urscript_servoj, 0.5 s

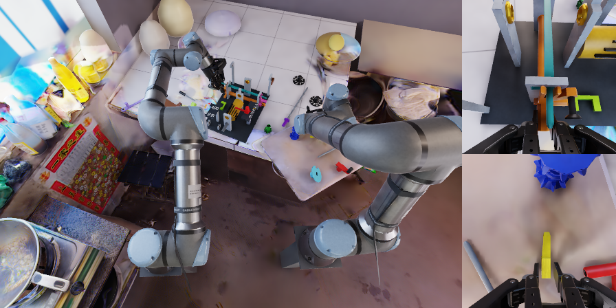R joints -85 -108 -119 -44 84 -86, 506 -432 29, 0 -11 -99, 100 0 0, 25. L joints -91 -154 -34 -94 64 119, 808 41 48, -21 -43 -88, -89 46 -1, 18. Camera -122 18 1068, 47 0 -89, -4 -100 -2
servoj([-1.4902, -1.8764, -2.0741, -0.7742, 1.4657, -1.4950]) # right
rq_move(183) # right
servoj([-1.5917, -2.6856, -0.6021, -1.6448, 1.1246, 2.0726]) # left
rq_move(202) # left

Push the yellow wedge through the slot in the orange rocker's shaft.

servoj([-1.4913, -1.8464, -2.0618, -0.8164, 1.4657, -1.4964]) # right
rq_move(254) # right
rq_move(255) # left
